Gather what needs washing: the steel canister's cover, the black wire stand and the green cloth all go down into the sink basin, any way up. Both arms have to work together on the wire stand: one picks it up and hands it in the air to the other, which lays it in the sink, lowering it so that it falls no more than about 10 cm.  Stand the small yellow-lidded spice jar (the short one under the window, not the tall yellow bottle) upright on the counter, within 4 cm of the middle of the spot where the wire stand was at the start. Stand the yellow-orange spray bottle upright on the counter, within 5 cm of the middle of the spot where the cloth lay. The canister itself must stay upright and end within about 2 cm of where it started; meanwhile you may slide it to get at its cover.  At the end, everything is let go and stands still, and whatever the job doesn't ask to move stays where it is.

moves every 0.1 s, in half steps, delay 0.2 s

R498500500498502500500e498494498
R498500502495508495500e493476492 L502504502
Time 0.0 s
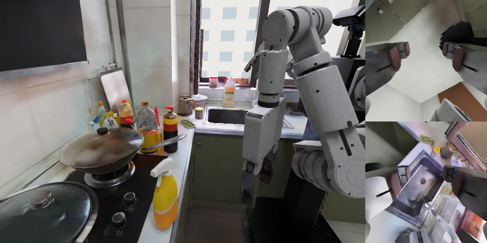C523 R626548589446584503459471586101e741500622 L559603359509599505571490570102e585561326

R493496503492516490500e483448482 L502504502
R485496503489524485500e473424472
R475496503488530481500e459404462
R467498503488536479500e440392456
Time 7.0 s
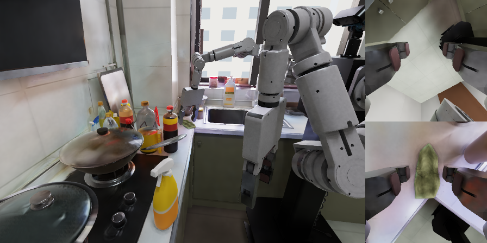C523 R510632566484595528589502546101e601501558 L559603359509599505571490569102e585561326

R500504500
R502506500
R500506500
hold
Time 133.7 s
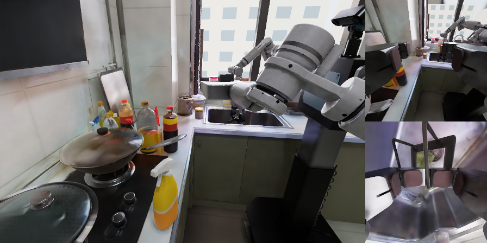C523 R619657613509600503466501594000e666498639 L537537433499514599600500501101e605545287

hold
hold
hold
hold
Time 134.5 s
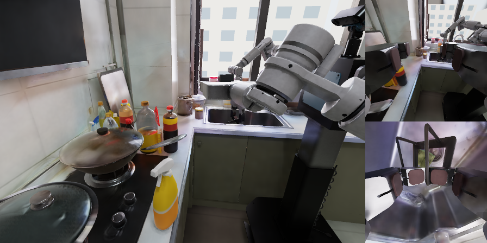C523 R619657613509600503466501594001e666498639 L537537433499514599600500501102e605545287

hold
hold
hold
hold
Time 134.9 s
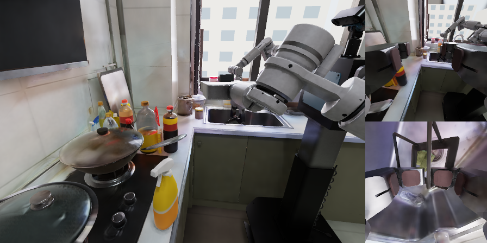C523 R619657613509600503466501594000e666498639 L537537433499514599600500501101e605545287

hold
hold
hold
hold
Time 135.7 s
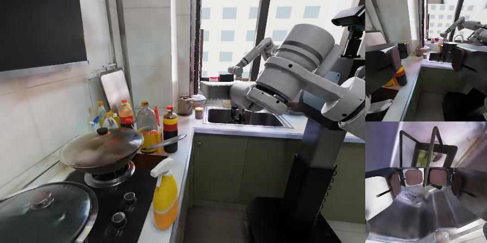C523 R619657613509600503466501594000e666498639 L537537433499514599600500501102e605545287

hold
hold
hold
hold
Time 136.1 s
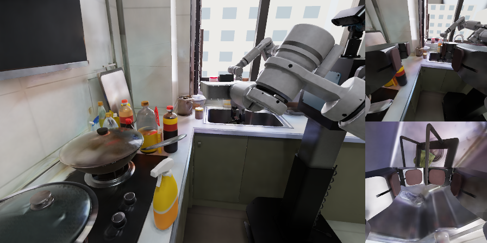C523 R619657613509600503466501594000e666498639 L537537433499514599600500501101e605545287

hold
hold
hold
hold
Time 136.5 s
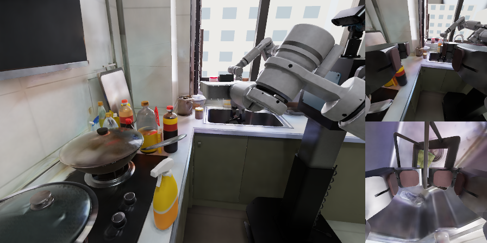C523 R619657613509600503466501594000e666498639 L537537433499514599600500501101e605545287

hold
hold
R500512500
R500524500
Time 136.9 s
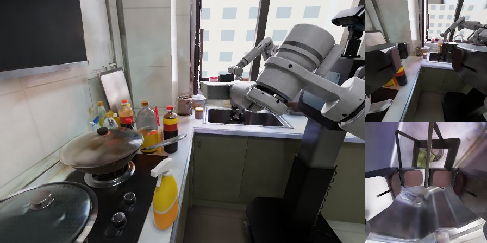C523 R619657613509600503466501594000e666498639 L537537433499514599600500501102e605545287

R502528500
R504530501
R504530499
R502528498
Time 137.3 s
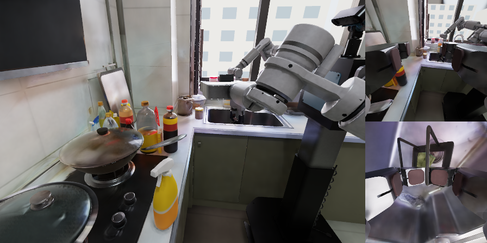C523 R618661612508600502465501594000e664499639 L537537433499514599600500501101e605545287

R502528500
R502522500
R504510501500500498540
R502500500500500500540
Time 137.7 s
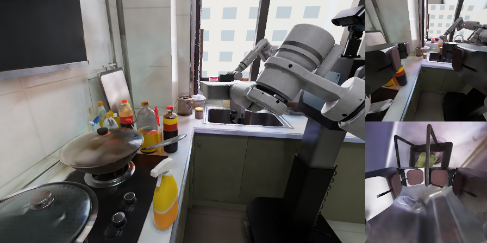C523 R619667612508600502465501594000e660500638 L537537433499514599600500501101e605545287

R500498500500500500540
R498498500500500500519
R500498500500500500510
hold
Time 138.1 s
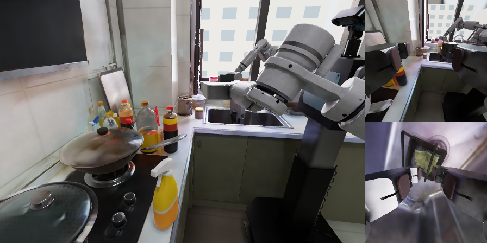C523 R619667612509600503465501594054e659500638 L537537433499514599600500501101e605545287

R500460500
R500422500
R494408499
R494408499
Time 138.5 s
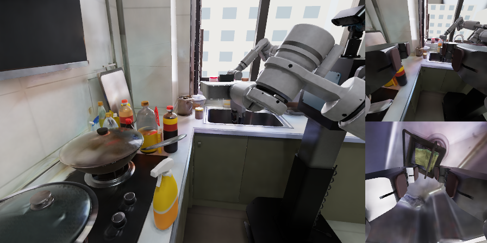C523 R620662613510599503465500594060e662499638 L537537433499514599600500501101e605545287

R471418492498512508540
R449428483499526512540
R443432481499530514515e522478493
R447434482499528514500
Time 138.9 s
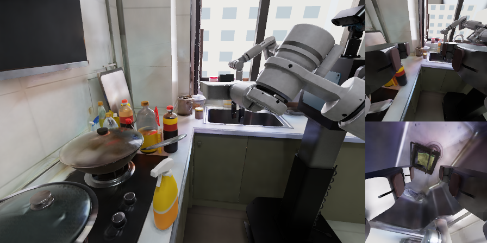C523 R617644612507600502472500596092e673495639 L537537433499514599600500501101e605545287

R447434482499528514500
R447432482497526514500
R447432482497526514500
R447432482499528512500
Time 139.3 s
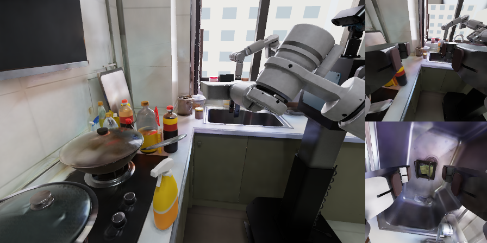C523 R606630607497600500494500600100e677491638 L537537433499514599600500501101e605545287

R470460489501516506500
R490488498
hold
hold
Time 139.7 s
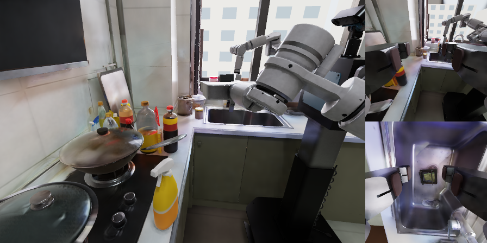C523 R597619604490600500508500600101e678487636 L537537433499514599600500501101e605545287

hold
hold
hold
hold
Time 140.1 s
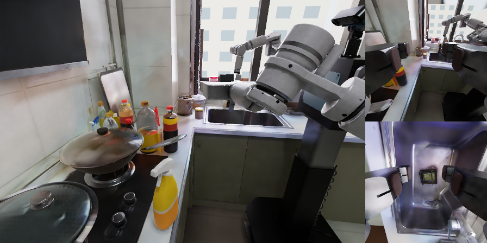C523 R597619604490600500508500600101e678487636 L537537433499514599600500501101e605545287

hold
hold
hold
hold
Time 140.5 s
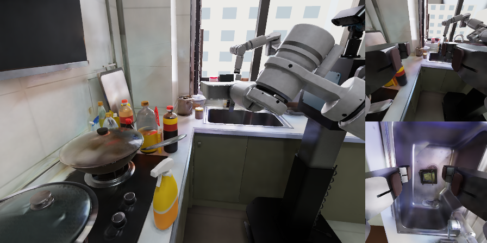C523 R597619604490600500508500600101e678487636 L537537433499514599600500501101e605545287

hold
hold
hold
hold
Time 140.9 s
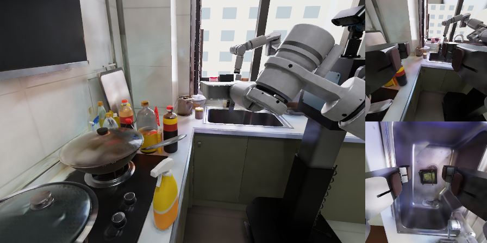C523 R597619604490600500508500600101e678487636 L537537433499514599600500501101e605545287

hold
hold
hold
hold
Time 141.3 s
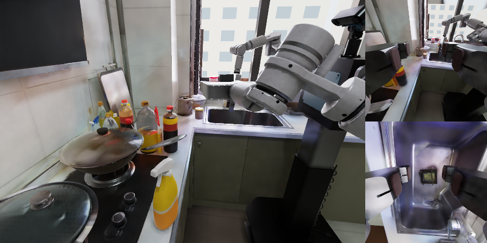C523 R597619604490600500508500600101e678487636 L537537433499514599600500501102e605545287

hold
hold
hold
hold
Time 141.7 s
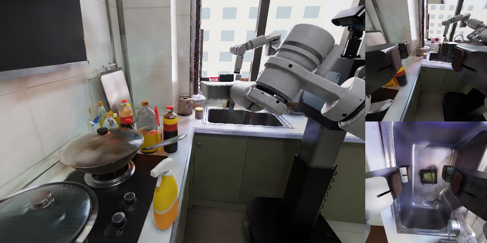C523 R597619604490600500508500600101e678487636 L537537433499514599600500501101e605545287

hold
hold
hold
hold
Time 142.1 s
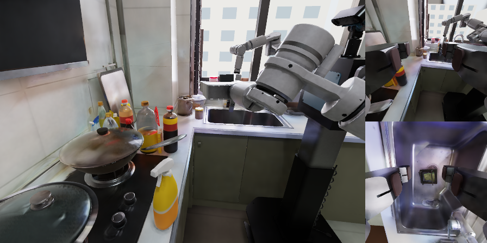C523 R597619604490600500508500600101e678487636 L537537433499514599600500501101e605545287

hold
hold
hold
hold
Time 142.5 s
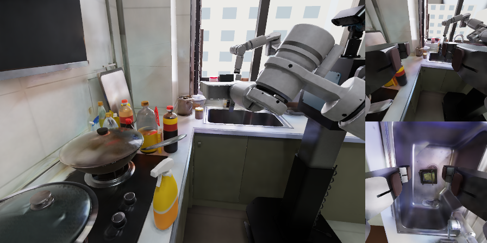C523 R597619604490600500508500600101e678487636 L537537433499514599600500501102e605545287

hold
hold
hold
hold
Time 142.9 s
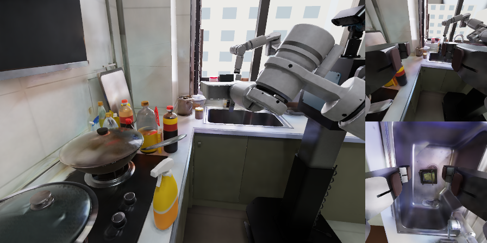C523 R597619604490600500508500600101e678487636 L537537433499514599600500501101e605545287

hold
hold
hold
hold
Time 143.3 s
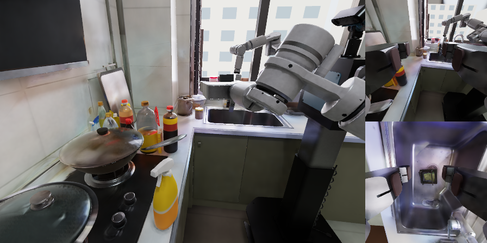C523 R597619604490600500508500600101e678487636 L537537433499514599600500501101e605545287

hold
hold
hold
hold
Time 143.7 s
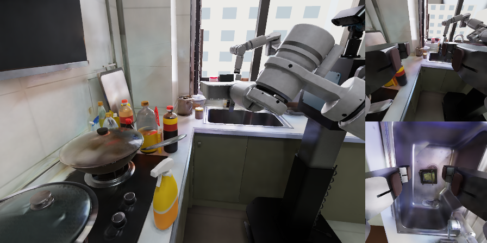C523 R597619604490600500508500600101e678487636 L537537433499514599600500501102e605545287

hold
hold
hold
hold
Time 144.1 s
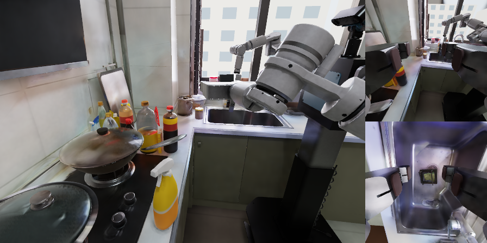C523 R597619604490600500508500600101e678487636 L537537433499514599600500501101e605545287

hold
hold
hold
hold
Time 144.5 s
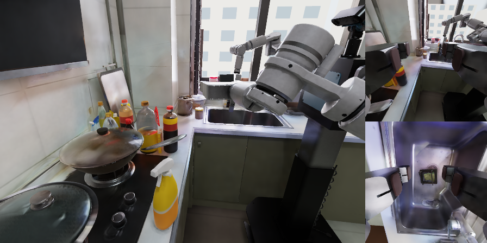C523 R597619604490600500508500600101e678487636 L537537433499514599600500501101e605545287

hold
hold
hold
hold
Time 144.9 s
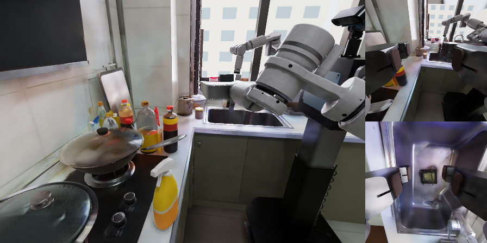C523 R597619604490600500508500600101e678487636 L537537433499514599600500501101e605545287

hold
hold
hold
hold
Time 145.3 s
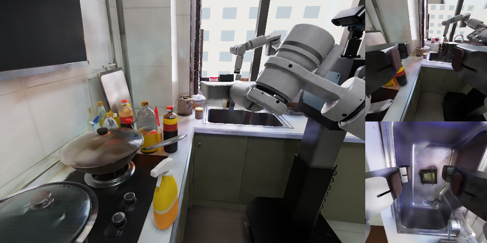C523 R597619604490600500508500600101e678487636 L537537433499514599600500501101e605545287

hold
hold
hold
hold
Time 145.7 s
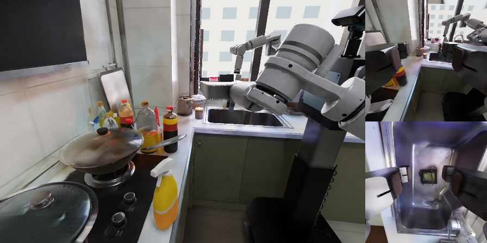C523 R597619604490600500508500600101e678487636 L537537433499514599600500501101e605545287

hold
hold
hold
hold
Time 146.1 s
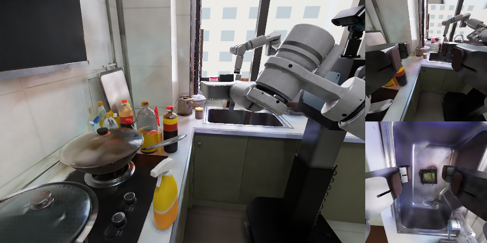C523 R597619604490600500508500600101e678487636 L537537433499514599600500501101e605545287

hold
hold
hold
hold
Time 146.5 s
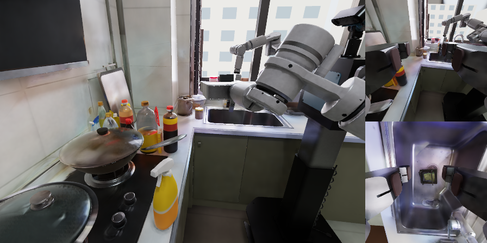C523 R597619604490600500508500600101e678487636 L537537433499514599600500501101e605545287

hold
hold
hold
hold
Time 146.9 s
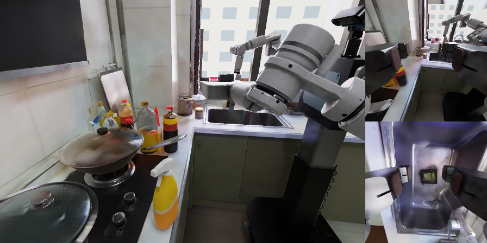C523 R597619604490600500508500600101e678487636 L537537433499514599600500501101e605545287

hold
hold
hold
hold
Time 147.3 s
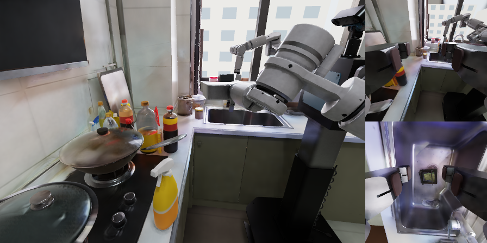C523 R597619604490600500508500600101e678487636 L537537433499514599600500501101e605545287

hold
hold
hold
hold
